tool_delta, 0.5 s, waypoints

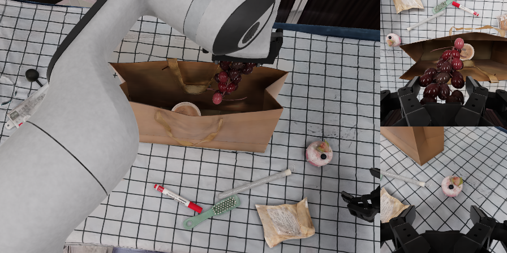R 396 936 147, -35 80 48, 80 -1 60, 85. L 91 693 349, 2 100 -3, -100 2 8, 70. Camera 1095, 0 96 29, 100 0 0

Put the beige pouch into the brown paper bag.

R488478517535522461500 L500507497498497499460
